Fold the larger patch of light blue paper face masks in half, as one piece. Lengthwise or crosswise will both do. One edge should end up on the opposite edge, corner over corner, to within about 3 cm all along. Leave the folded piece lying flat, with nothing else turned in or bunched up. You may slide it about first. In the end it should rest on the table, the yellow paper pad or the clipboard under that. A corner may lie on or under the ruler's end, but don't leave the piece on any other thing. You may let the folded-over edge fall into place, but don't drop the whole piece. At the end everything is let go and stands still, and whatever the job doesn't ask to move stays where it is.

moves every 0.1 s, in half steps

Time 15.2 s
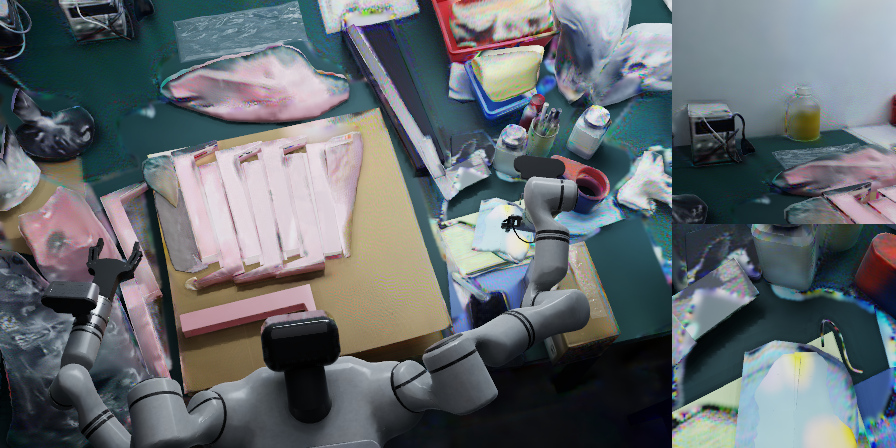C564 R599919450504597524599500484065e590849379 L390892428508528596600500492066e419881310

R458426455475502505500
R454430452475504505500
R473458470485502501500
R493484493
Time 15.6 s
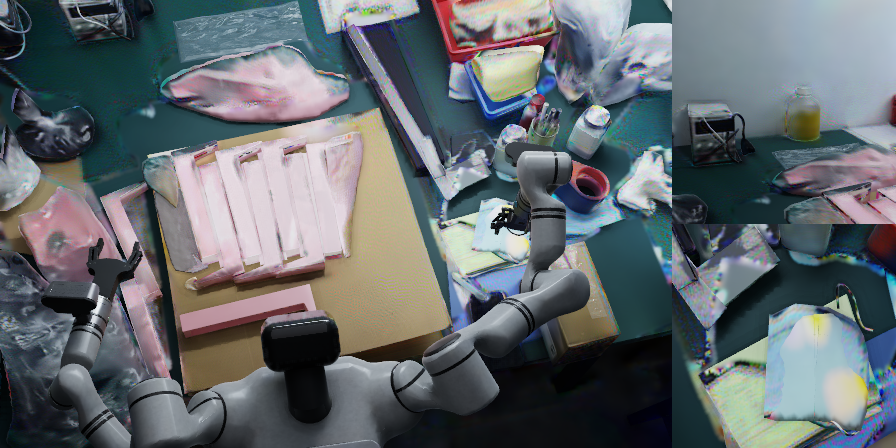C564 R591908443502599511598500482065e589842384 L390892428508528596600500492066e419881310

R503500496
R503500496
R503500496
R503500496
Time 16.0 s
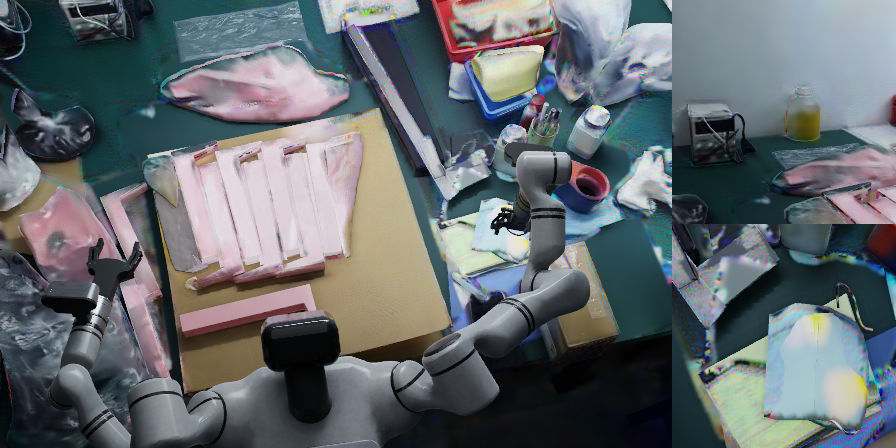C564 R591908443502599511598500482065e589842384 L390892428508528596600500492066e419881310

R505500497
hold
hold
hold
